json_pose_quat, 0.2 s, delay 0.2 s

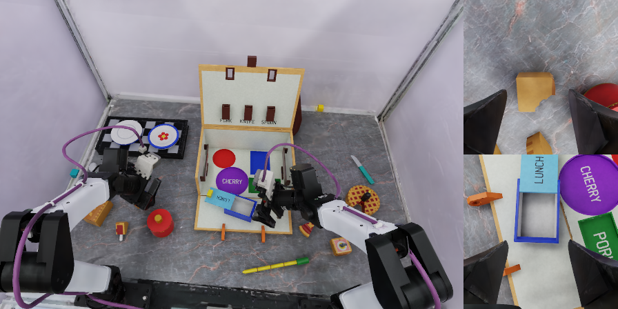R 274 -74 77, 18 82 -55, 98 -22 -1, 76. L 290 294 44, 44 -23 -87, -45 -89 1, 75. Camera -83 -12 884, 55 3 -83, 8 -100 2
{"right": {"position": [0.274, -0.074, 0.077], "rotation": [0.299, -0.688, -0.548, -0.370], "gripper": 0.076}, "left": {"position": [0.290, 0.294, 0.044], "rotation": [0.064, 0.940, -0.224, 0.247], "gripper": 0.075}}

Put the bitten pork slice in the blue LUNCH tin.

{"right": {"position": [0.274, -0.074, 0.076], "gripper": 0.077}, "left": {"position": [0.292, 0.294, 0.032], "rotation": [0.058, 0.939, -0.229, 0.251]}}
